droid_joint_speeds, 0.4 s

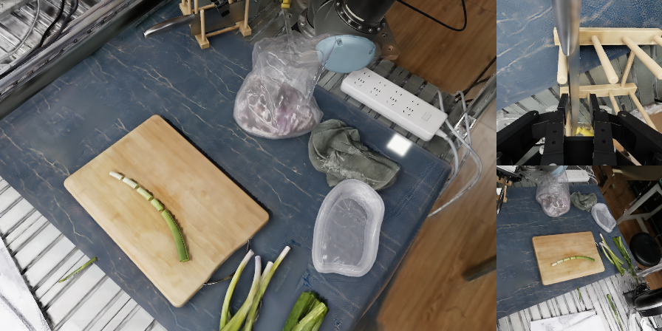R joints -51 -106 119 -86 -104 -21, 181 -194 91, -36 5 -93, -44 -89 12, 29. Camera 793 317 754, -41 -27 -87, -60 80 4

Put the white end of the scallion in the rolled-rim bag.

[-0.06, 0.20, -0.48, 0.34, 0.13, -0.11, 0.67]
